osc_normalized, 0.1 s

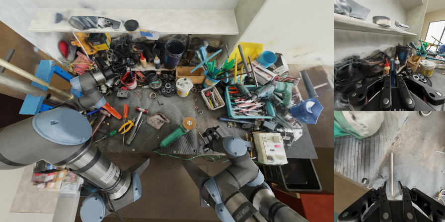R 282 -291 28, 0 -1 -100, 51 -86 0, 39. L 773 248 199, 63 -74 -23, -76 -65 2, 11. Camera 290 -16 786, 28 1 -96, 2 -100 0

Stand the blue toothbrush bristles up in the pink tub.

[-0.001, 0.003, -0.006, 0.000, 0.000, 0.000, 0.11, -0.001, 0.000, -0.029, 0.000, 0.000, 0.000, 1.00]
